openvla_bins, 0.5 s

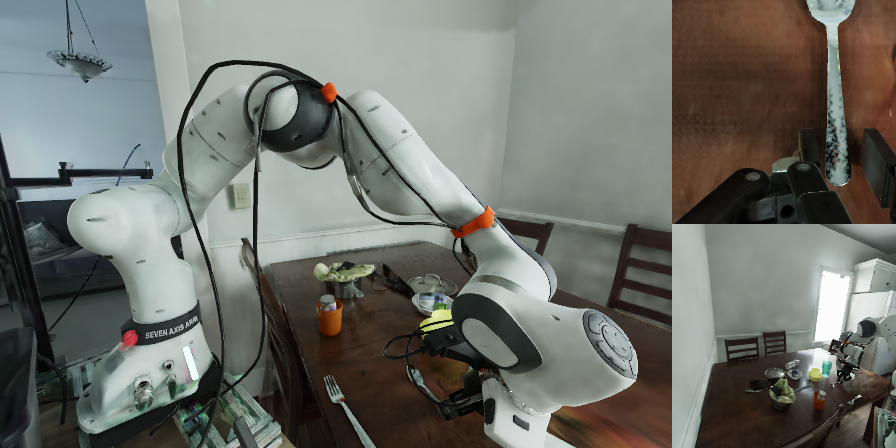R 218 359 529, -23 68 69, 92 -9 39, 28. Camera 485, -3 -98 -21

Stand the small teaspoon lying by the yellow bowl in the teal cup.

128 128 128 128 128 128 79
